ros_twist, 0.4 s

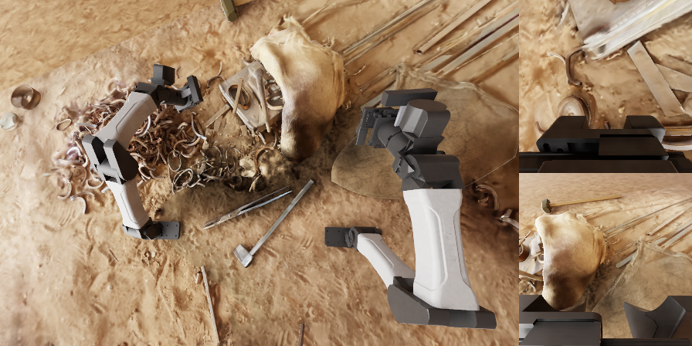R 329 -382 209, 73 1 -69, 2 -100 1, 74. L 537 278 5, 34 -28 -90, -93 -25 -28, 20. Camera 119 -126 794, 15 11 -98, 2 -99 -11

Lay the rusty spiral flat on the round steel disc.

right_twist: {linear: {x: 0.000, y: 0.000, z: 0.000}, angular: {x: 0.00, y: 0.00, z: 0.00}}
right_gripper: {position: 0.074}
left_twist: {linear: {x: -0.007, y: -0.001, z: 0.061}, angular: {x: 0.00, y: 0.00, z: 0.00}}
left_gripper: {position: 0.019}
